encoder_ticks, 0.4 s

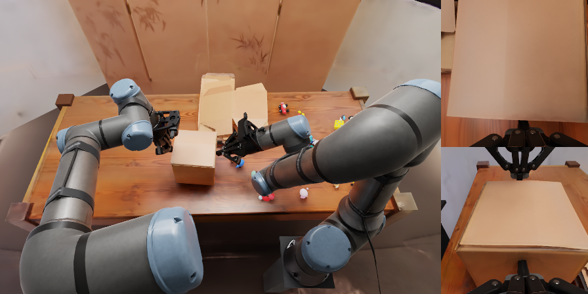R joints -55 -102 -145 18 132 -39, 342 13 138, 2 82 -57, 100 -2 1, 1. L joints -72 -71 -132 -71 76 109, 347 186 153, 0 -26 -97, -100 1 0, 0. Camera -159 7 983, 53 0 -85, 1 -100 0
1424,882,398,2255,3547,1606,1,1234,1240,544,1237,2915,3287,0

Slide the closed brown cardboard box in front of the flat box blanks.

1379,903,386,2215,3577,1558,0,1182,1232,543,1255,2907,3234,0
